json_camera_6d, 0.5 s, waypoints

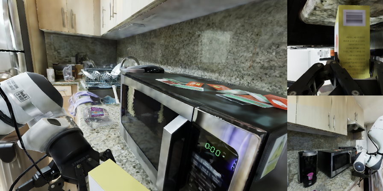R -66 204 262, 72 55 -43, 61 -21 77, 45. Camera 366, 7 -96 -28
{"arm": {"position": [-0.066, 0.204, 0.262], "rotation": [-0.330, 0.812, 0.482, 0.609, -0.207, 0.766], "gripper": 0.045}}

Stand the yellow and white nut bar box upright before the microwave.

{"arm": {"position": [-0.071, 0.217, 0.270], "rotation": [-0.359, 0.814, 0.458, 0.591, -0.182, 0.786], "gripper": 0.005}}
